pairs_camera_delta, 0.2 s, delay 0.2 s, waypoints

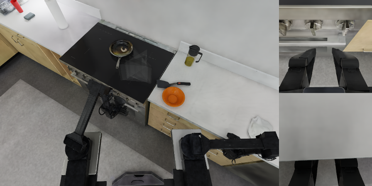R 612 361 1145, 34 -9 94, 85 45 -26, 24. L -119 102 1221, 38 -22 90, 86 44 -25, 31. Camera 1269, -2 -47 -88

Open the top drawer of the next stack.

R: position x=+0 y=+1 z=+0 rotation rx=+0.1 ry=-0.1 rz=+0.1 grip=-24 | L: position x=+0 y=-1 z=+0 rotation rx=-0.4 ry=-0.6 rz=-0.1 grip=+1
